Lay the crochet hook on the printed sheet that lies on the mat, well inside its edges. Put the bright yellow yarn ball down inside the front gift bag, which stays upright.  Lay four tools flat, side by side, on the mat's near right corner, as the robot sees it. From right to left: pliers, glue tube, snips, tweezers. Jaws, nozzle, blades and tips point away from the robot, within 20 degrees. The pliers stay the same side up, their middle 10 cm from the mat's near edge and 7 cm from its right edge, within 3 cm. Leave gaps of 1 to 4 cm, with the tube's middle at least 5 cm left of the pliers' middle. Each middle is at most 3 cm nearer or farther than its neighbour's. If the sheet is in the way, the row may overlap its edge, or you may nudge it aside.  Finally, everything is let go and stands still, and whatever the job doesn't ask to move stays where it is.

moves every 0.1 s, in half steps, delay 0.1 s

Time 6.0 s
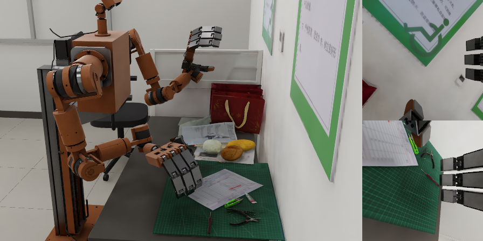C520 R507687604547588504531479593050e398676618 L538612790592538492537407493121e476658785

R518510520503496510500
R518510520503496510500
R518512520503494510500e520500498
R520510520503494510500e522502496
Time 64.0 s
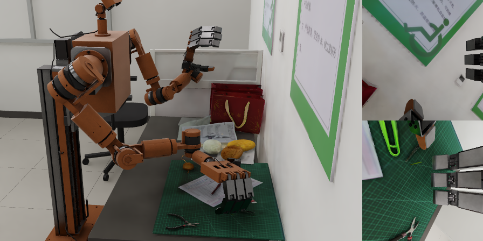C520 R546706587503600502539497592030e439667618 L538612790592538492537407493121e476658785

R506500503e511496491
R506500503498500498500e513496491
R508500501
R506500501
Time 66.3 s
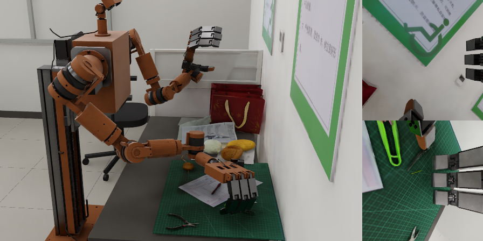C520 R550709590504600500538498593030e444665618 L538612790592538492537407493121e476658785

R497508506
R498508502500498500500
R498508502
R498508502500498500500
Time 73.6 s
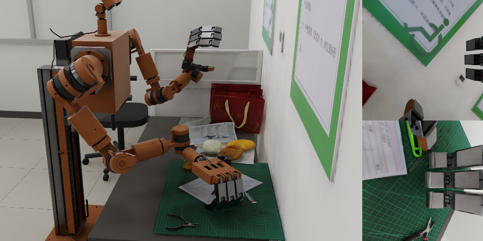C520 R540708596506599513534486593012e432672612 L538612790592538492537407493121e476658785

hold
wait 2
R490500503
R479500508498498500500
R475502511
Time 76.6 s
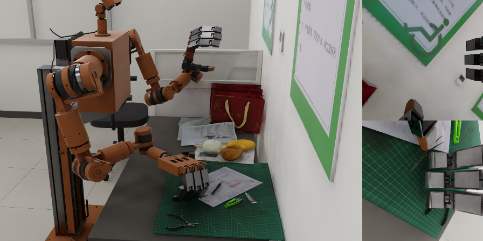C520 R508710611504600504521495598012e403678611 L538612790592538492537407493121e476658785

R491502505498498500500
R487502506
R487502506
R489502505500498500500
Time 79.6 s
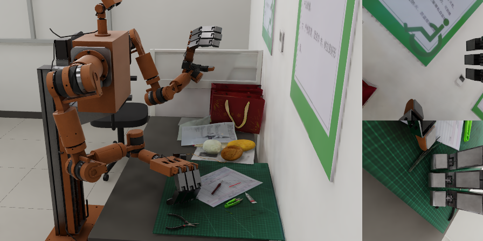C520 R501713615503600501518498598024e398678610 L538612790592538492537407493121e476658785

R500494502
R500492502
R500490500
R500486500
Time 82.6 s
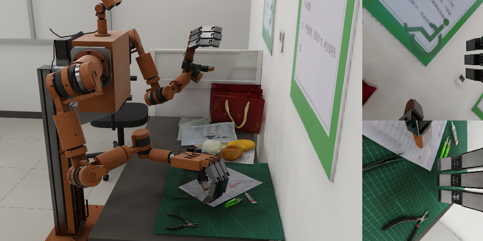C520 R522704611502600500486500599047e404677592 L538612790592538492537407493121e476658785

R528502495498490500500
R530502495500488500500
R527502493500488500500
R528502495498488500500
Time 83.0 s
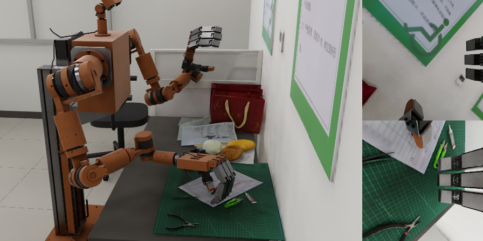C520 R528704611502600500479501598047e406676587 L538612790592538492537407493121e476658785

R528504495498490500500
R524502495500492500500
R522502496500490500500
R524502495500490500500
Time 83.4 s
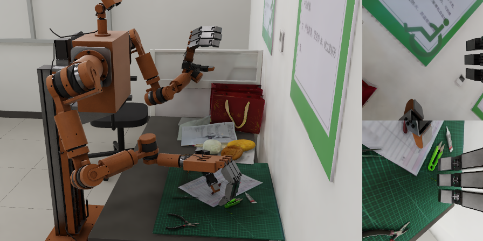C520 R533705610502600499471501596047e409675583 L538612790592538492537407493121e476658785

R523502493498492500500
R520502496498492500500
R518504496500492502500
R518502498500494502500
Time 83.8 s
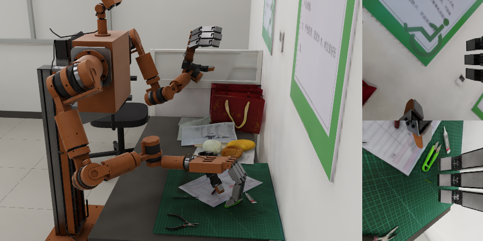C520 R538705609501600499466502594047e411674579 L538612790592538492537407493121e476658785

R516502498500494500500
R514502498500494500500
R512502497
R510502497500496500500
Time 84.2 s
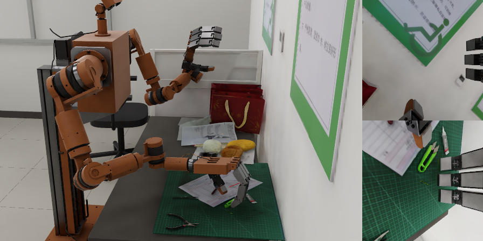C520 R541706608501600499462501592047e413673577 L538612790592538492537407493121e476658785

R510502499500496500500
R506500499498496500500
R506500499
R508502497500498500500
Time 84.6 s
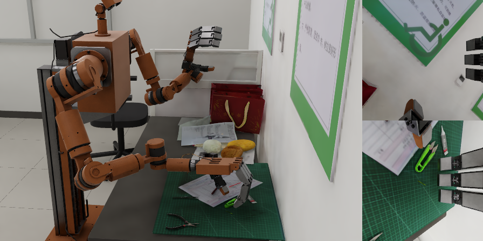C520 R542706608501600498460502591047e414672576 L538612790592538492537407493121e476658785

R508500499
R506500499500496500500
R504502500
R504502500
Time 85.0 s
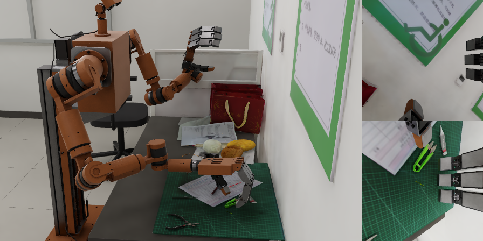C520 R544706607501600498458502591047e415672575 L538612790592538492537407493121e476658785

R506500499500498500500
R506500499
R506500499
R504502500500498500500
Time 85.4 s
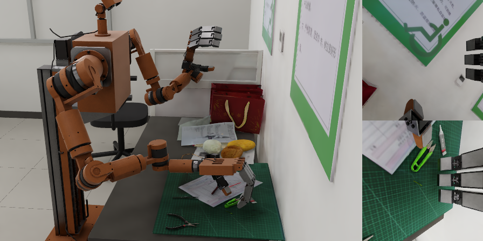C520 R545706607501600498457502590047e415671574 L538612790592538492537407493121e476658785

R504502500
R506500499500496500500
R506500499
R506500499
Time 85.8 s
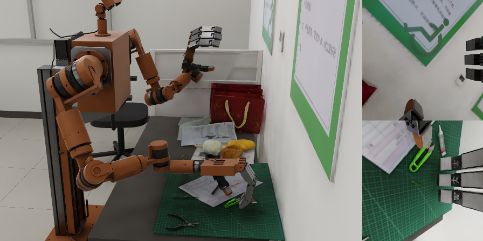C520 R546706607501600498455502589047e416671573 L538612790592538492537407493121e476658785

hold
hold
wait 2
R498504500
R498508500
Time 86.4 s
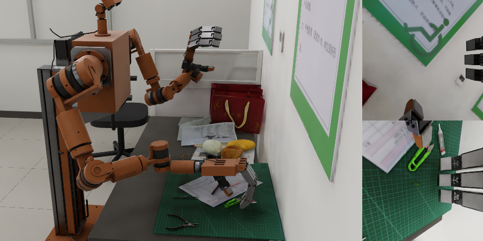C520 R546707607501600498455502589047e416671573 L538612790592538492537407493121e476658785

R498510502
R498510502
R500508500
R500506500
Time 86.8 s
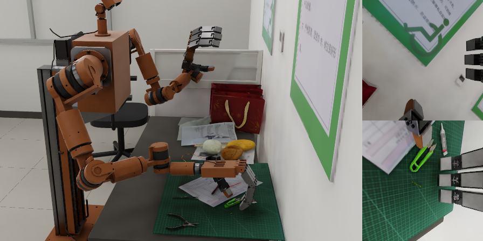C520 R546708607501600498455502589047e416671574 L538612790592538492537407493121e476658785

R498506500498500498500
R498504500
R500504500
R500504500
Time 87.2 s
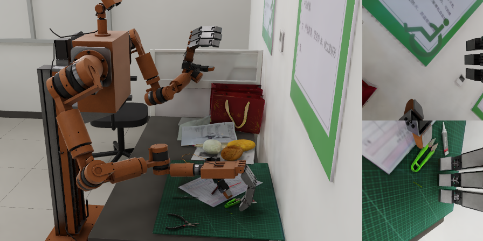C520 R546710607502600497455503589047e416671574 L538612790592538492537407493121e476658785

R500506500
R500506500
R500504500
R500504500
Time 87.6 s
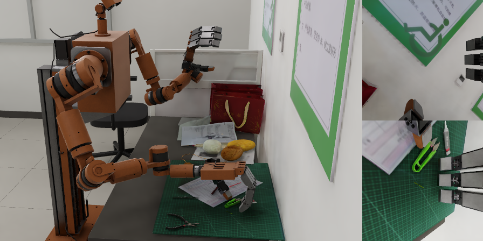C520 R546711607502600497455503589047e416671574 L538612790592538492537407493121e476658785

R500506500
R500506500
R500506500
hold
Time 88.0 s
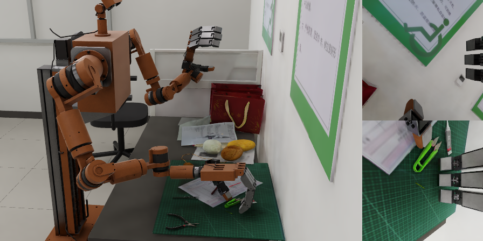C520 R546712607502600497455503589047e416671574 L538612790592538492537407493121e476658785

hold
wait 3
R502500500500502502494
R502500500500502502494
R502502502502500500494
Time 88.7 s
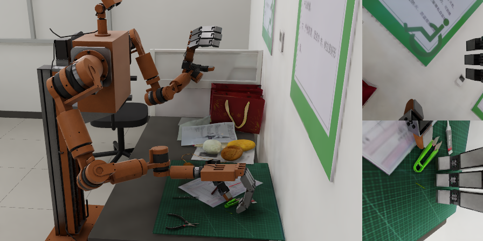C520 R546712607501600497455503589041e416671575 L538612790592538492537407493121e476658785

R502502500500500500492
hold
R500498498
R500500500500502500491
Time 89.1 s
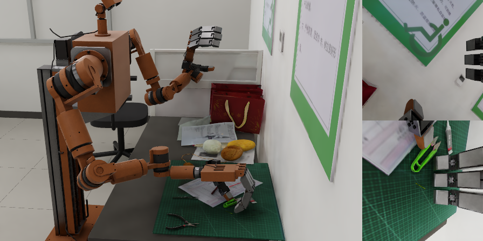C520 R546712607501600498455503589034e416672575 L538612790592538492537407493121e476658785

R498504502500500500490
R498502504
hold
hold
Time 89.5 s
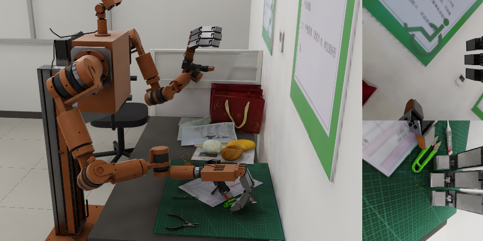C520 R546712608501600498455502589024e416672575 L538612790592538492537407493121e476658785

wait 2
R500498500
R500494500
R500494500
R500494498
R496490498
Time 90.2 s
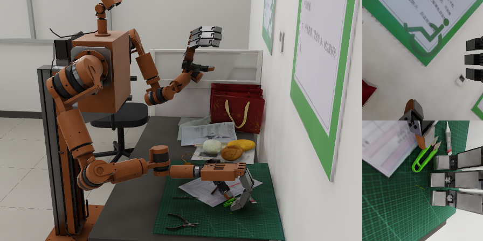C520 R546712608501600498455502589024e416672575 L538612790592538492537407493121e476658785

R492486499
R486492500
R482498498
R482498498
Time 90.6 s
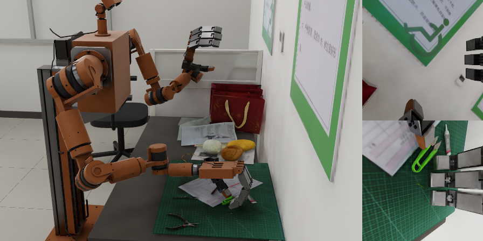C520 R544710608501600498455502589024e414671574 L538612790592538492537407493121e476658785

R486498498
R488498499
R490498499
R490498499
